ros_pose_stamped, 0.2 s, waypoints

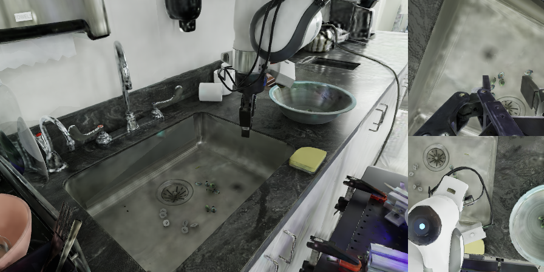R 461 22 215, 0 1 -100, -32 95 1, 40. Camera 193 590 572, 50 -69 -52, -82 -57 -3
pose: {position: {x: 0.4612, y: 0.0218, z: 0.2151}, orientation: {x: -0.164, y: 0.986, z: 0.006, w: 0.002}}
gripper: {position: 0.0400}

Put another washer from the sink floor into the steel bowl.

pose: {position: {x: 0.4813, y: 0.0596, z: 0.1824}, orientation: {x: -0.172, y: 0.985, z: -0.001, w: 0.000}}
gripper: {position: 0.0403}
